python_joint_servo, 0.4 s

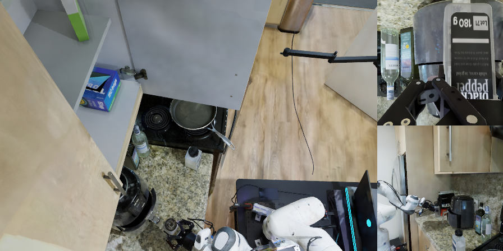R joints -67 -62 84 -156 -31 185 102, 541 46 194, 75 -51 -43, 58 81 4, 55. Camera 448 263 1602, 1 -46 -89, -100 -3 0
arm.servo_j([-1.166, -1.082, 1.463, -2.715, -0.540, 3.236, 1.781])
arm.gripper.move(0.055)

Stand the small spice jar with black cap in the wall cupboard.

arm.servo_j([-0.949, -0.844, 1.173, -2.694, -0.576, 2.984, 1.541])
arm.gripper.move(0.014)
